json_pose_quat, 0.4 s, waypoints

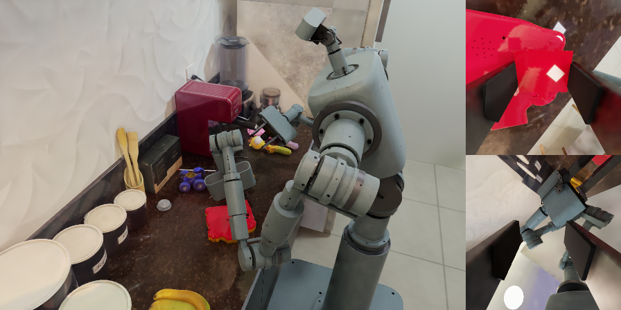R 302 -70 250, 24 97 0, -79 20 -58, 52. L 303 90 68, -21 -22 -95, -77 -56 30, 56. Camera -27 995 948, 31 -77 -56, -93 -37 0
{"right": {"position": [0.302, -0.070, 0.250], "rotation": [0.662, -0.584, 0.401, 0.245], "gripper": 0.052}, "left": {"position": [0.303, 0.090, 0.068], "rotation": [0.148, 0.881, -0.447, -0.046], "gripper": 0.056}}

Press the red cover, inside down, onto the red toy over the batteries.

{"right": {"position": [0.303, -0.069, 0.246], "rotation": [0.661, -0.586, 0.401, 0.245], "gripper": 0.050}, "left": {"position": [0.299, 0.096, 0.063], "rotation": [0.003, 0.872, -0.490, -0.007], "gripper": 0.049}}
